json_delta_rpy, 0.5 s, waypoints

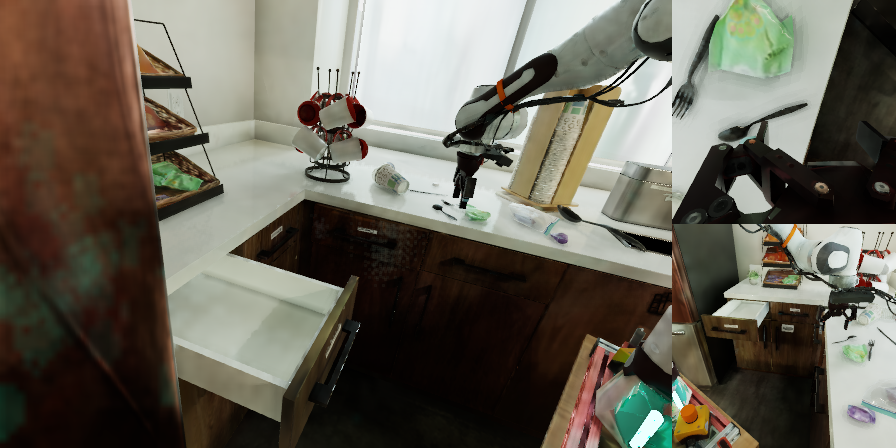R 535 -327 66, -2 -6 -100, -63 77 -3, 88. Camera 152 653 389, 61 -67 -42, -69 -71 12

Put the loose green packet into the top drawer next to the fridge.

{"arm": {"position": {"x": -36.5, "y": -111.0, "z": -1.5}, "rotation": {"roll": 3.5, "pitch": -1.2, "yaw": -12.6}}}
